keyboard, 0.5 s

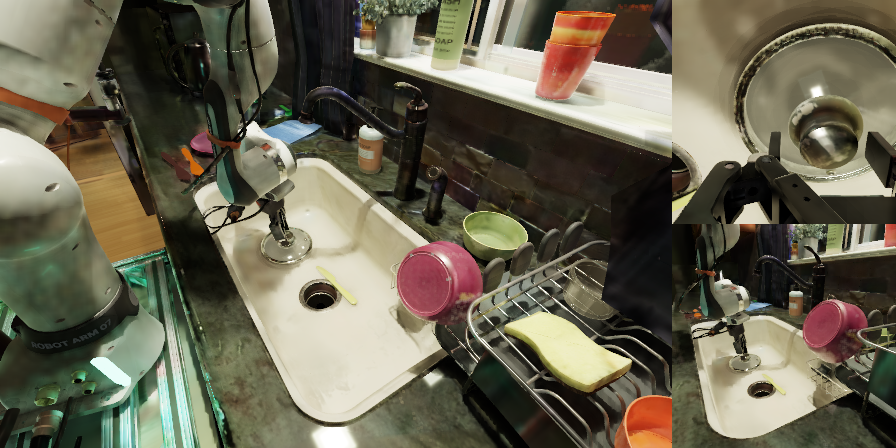R -150 617 715, 20 98 1, -10 1 99, 65. Camera 452, 0 62 78, 100 0 0

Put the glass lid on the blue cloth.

> a1 f1
